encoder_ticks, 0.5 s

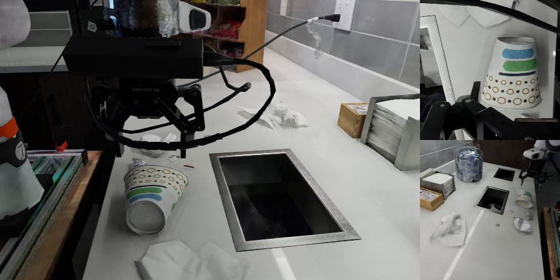R joints -32 -28 10 -164 8 135 -115, 308 -129 112, -2 2 -100, -100 8 2, 88. Camera 357 -534 330, 8 90 -44, 100 -9 0
1687,1732,2160,186,2140,3585,742,88

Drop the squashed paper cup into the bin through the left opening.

1674,1706,2155,162,2146,3600,685,88
